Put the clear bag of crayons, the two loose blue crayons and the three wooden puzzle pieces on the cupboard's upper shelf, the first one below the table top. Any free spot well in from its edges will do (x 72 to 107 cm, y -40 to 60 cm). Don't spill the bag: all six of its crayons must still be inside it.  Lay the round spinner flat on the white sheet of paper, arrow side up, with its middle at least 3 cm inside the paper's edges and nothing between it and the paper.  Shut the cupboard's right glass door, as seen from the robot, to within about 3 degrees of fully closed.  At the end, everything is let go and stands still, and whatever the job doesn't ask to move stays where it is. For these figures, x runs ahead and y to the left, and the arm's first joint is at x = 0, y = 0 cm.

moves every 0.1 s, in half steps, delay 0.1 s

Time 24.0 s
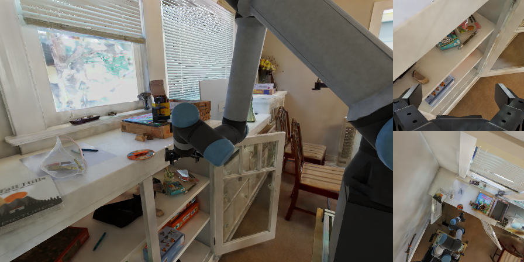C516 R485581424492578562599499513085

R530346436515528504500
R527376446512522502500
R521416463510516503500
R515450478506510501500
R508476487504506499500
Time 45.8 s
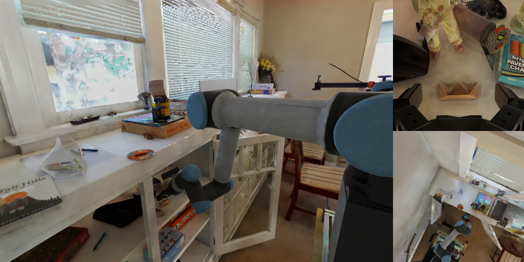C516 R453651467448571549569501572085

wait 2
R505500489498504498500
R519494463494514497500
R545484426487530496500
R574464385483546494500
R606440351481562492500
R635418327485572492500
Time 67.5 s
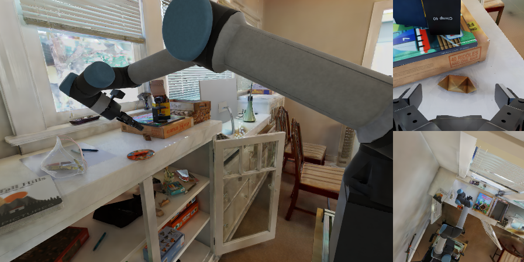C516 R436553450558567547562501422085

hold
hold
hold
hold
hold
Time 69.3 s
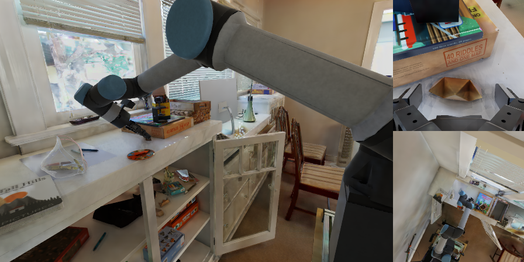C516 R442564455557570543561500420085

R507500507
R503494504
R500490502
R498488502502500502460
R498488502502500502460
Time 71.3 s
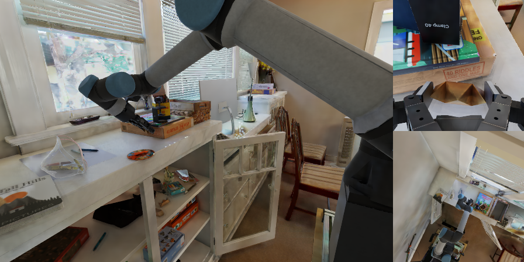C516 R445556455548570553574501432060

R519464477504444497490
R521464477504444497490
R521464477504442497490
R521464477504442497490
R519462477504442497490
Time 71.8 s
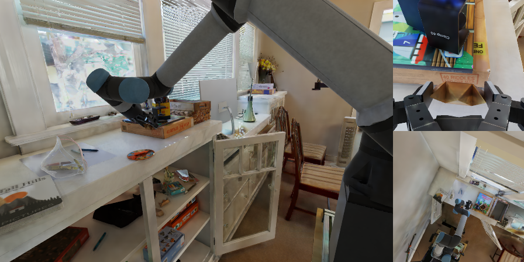C516 R448551452531569566590502456060

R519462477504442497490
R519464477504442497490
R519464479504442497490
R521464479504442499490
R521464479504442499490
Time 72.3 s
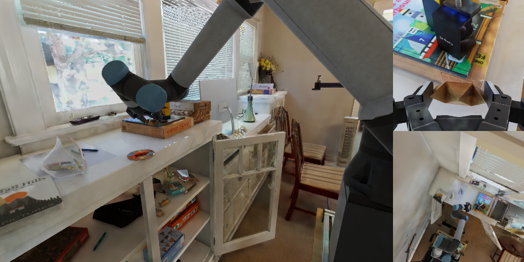C516 R451545449511567573599501484060

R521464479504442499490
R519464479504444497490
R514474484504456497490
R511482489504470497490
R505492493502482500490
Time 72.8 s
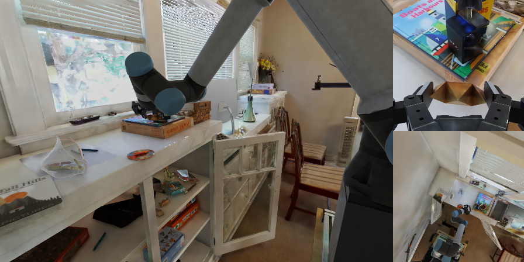C516 R454540446490566575599501512060

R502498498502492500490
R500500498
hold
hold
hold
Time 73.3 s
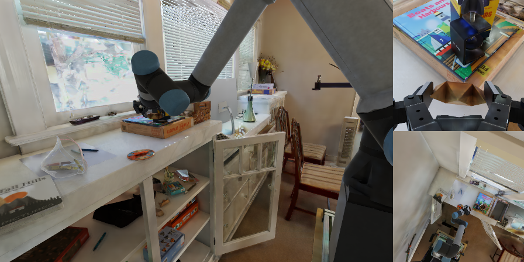C516 R455539446486565575598501518060

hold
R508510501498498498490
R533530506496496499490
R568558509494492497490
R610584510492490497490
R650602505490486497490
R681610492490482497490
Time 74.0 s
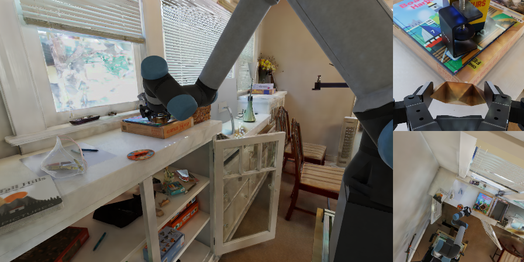C516 R462545447485567573598500521060

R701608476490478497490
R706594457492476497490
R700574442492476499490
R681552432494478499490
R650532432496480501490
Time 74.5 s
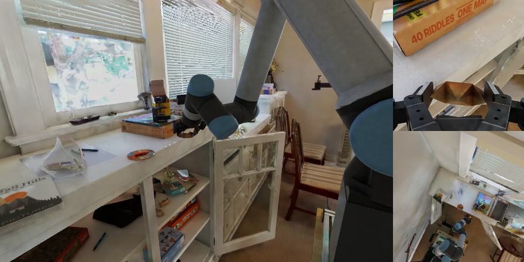C516 R491561443478571567595500531060

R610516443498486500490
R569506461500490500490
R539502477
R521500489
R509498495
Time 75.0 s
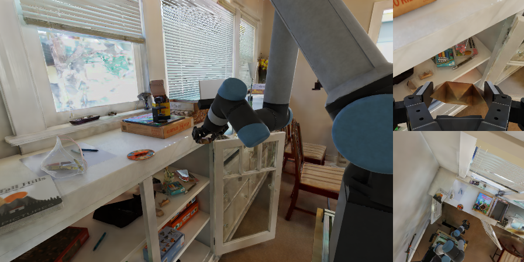C516 R506564435473572564592500538060

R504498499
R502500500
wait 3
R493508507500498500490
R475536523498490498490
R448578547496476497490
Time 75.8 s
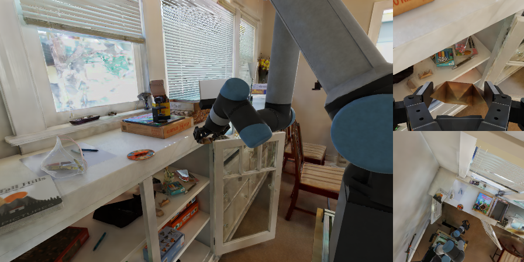C516 R507564435473572564592500539060

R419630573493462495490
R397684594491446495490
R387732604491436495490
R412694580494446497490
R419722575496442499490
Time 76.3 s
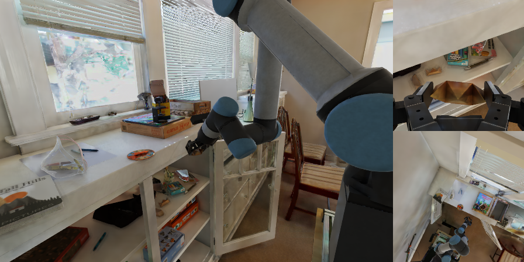C516 R495583446462574555582500557060

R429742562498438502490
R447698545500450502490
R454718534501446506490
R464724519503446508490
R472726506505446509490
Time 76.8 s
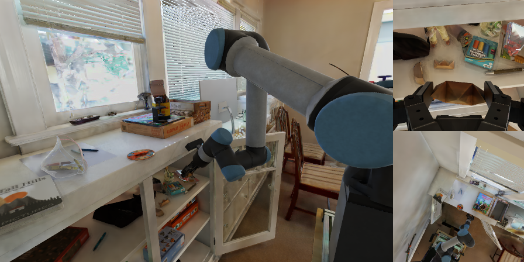C516 R484615456447574541562501578060

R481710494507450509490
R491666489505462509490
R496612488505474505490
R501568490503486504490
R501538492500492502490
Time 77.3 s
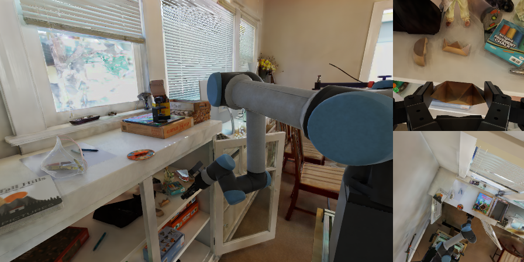C516 R481642456436571530542500591060

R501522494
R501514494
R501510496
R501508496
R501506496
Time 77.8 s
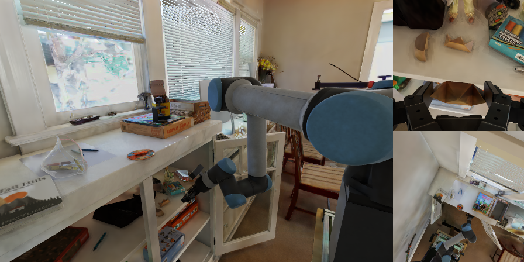C516 R481645456434570528540500592060

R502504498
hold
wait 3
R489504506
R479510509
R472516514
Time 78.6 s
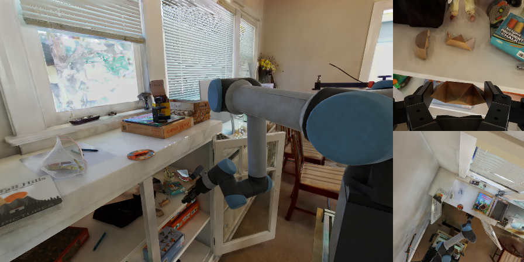C516 R481646455435570528540501592060

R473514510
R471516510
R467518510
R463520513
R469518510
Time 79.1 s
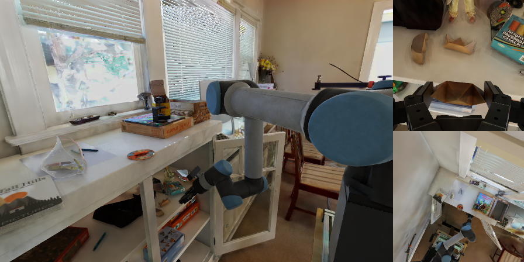C516 R478648457435570528540501592060

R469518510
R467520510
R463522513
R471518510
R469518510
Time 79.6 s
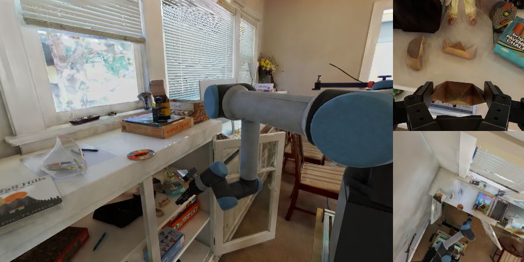C516 R473651460435570528540501592060

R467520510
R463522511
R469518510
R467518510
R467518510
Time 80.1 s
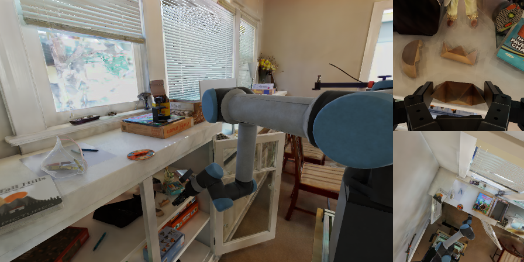C516 R468654462435570528540501592060

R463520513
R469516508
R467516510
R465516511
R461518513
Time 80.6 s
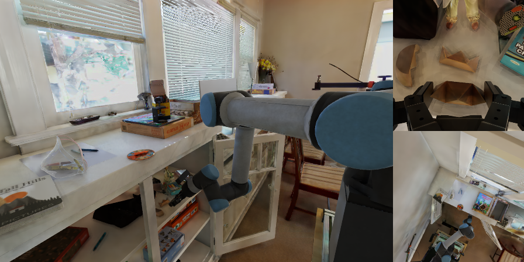C516 R464656464435570528540501592060

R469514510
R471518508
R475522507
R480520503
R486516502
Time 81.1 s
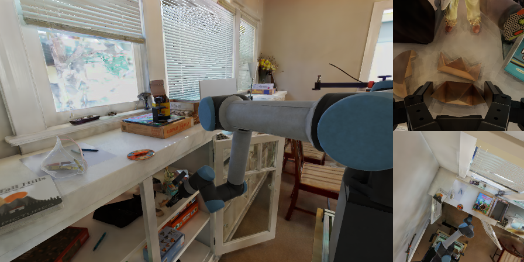C516 R460659466435570528540501592060

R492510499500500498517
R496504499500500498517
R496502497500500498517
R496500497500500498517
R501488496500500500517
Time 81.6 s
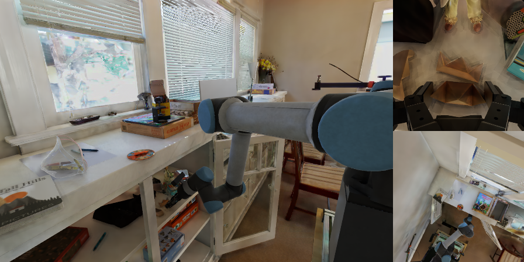C516 R459660466435571528540501592066

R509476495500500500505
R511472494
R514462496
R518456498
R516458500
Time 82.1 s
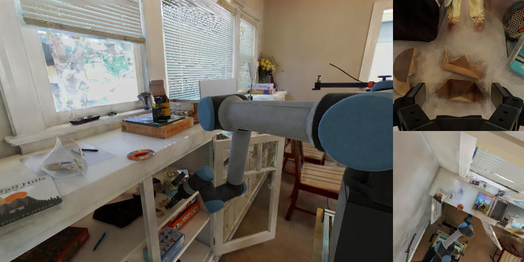C516 R460659464436571527540501592076

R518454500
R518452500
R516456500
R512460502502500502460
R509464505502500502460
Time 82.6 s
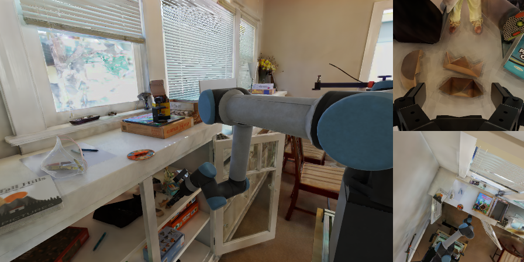C516 R462654463436572527540501592076

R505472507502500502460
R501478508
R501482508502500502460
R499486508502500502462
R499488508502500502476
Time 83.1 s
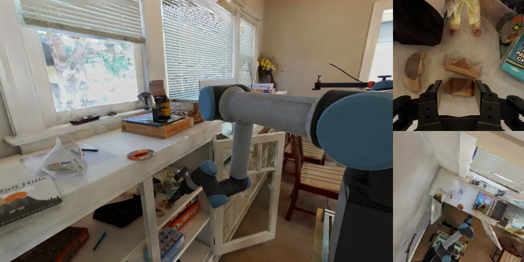C516 R463651462436571528540501592038

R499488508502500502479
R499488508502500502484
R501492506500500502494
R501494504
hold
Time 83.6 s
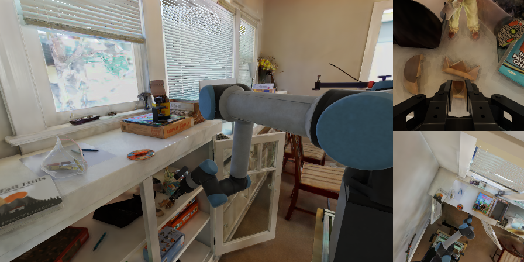C516 R463650463435571528540501592015

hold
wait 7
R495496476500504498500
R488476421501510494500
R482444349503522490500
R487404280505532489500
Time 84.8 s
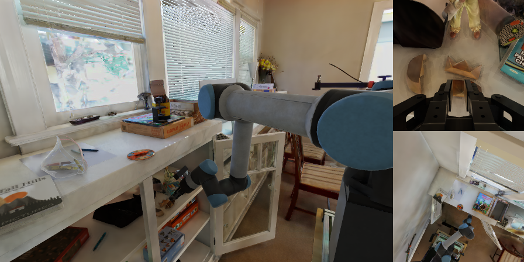C516 R463649460436571529542501591015

R491412310505528493500
R510388287508532497500
R526378295508532501500
R531386322508530503500
R527412369506522503500
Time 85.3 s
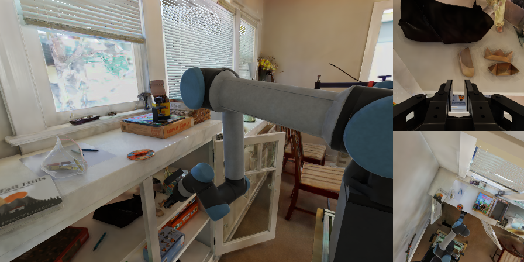C516 R463636430444573540555497583015

R520440419504514503500
R510466456502506502500
R503482479
R501490492
R499492496
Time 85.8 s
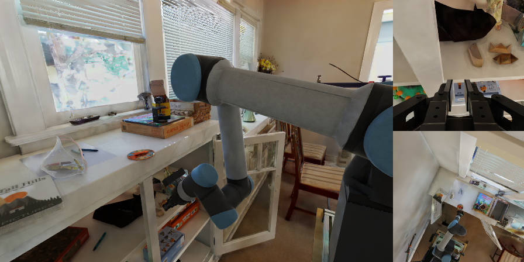C516 R466627417447572545562496579015

R498494498
R498496500
hold
hold
hold
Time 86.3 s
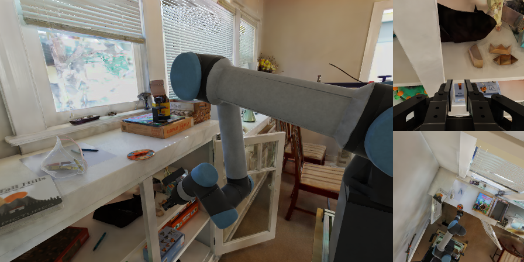C516 R465626416447571545561496579015

hold
R493492495500502500500
R473462475499508496500
R446418445497516494500
R423364403497524492500
R413310358501532492500
R432338378501526494500
R444308348505528495500
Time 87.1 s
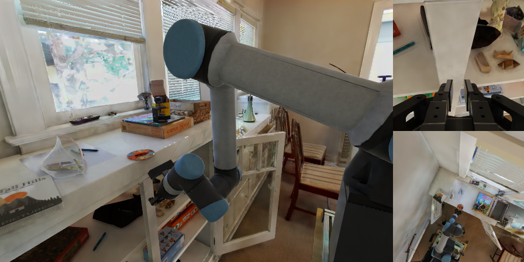C516 R457612407453573549568495573015

R461288328510528499500
R477328358510522499500
R492316348512522502500
R505328356513518504500
R510354380513516504500
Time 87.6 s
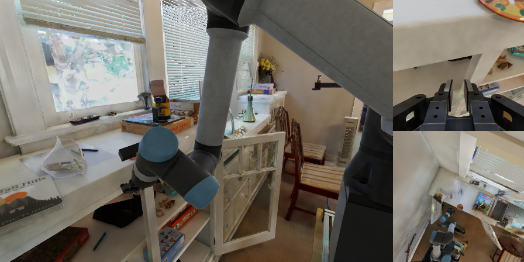C516 R450584385461571558577491563015

R511396414509510505500
R509436446506506503500
R508466471
R506486485
R505494493
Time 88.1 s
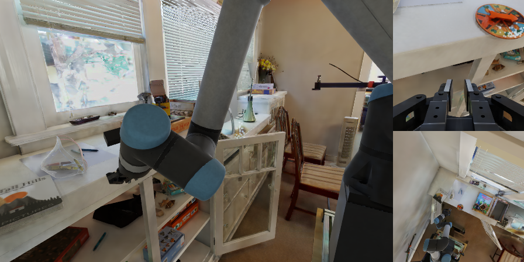C516 R451569372462568563580490559015

R504500497
hold
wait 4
R482492502
R436468506506502499500
R377428512510502499500
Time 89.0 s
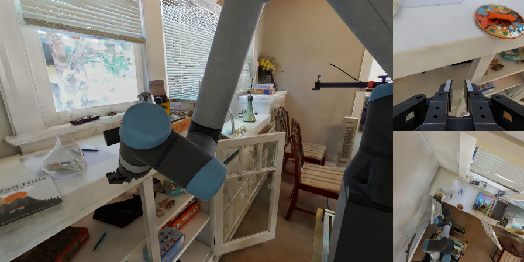C516 R451568372463568564581490558015

R324382513516502500500
R294344513518502500500
R334366508516502500500
R347358504514502502500
R383380499512502500500
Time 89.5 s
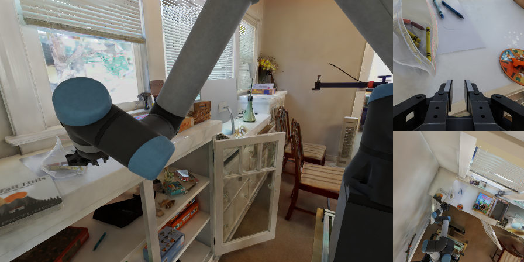C516 R428553374464563569581485557015

R419412498508500501500
R449440499
R472466500
R486480500
R492488499
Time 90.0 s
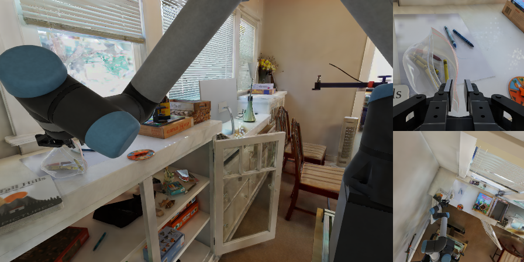C516 R417541374464560571581483556015

R496492499
R496494499
R498496500
hold
hold
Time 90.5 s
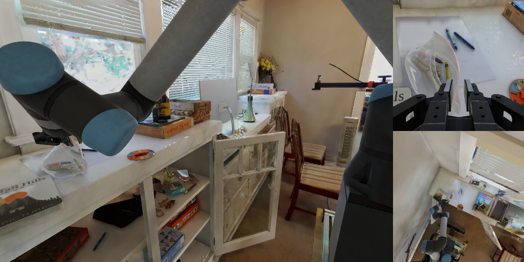C516 R416540373464560571581483556015

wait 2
R497508508
R492514517
R487522526
R487524526
R486530530
R486534532500498500500
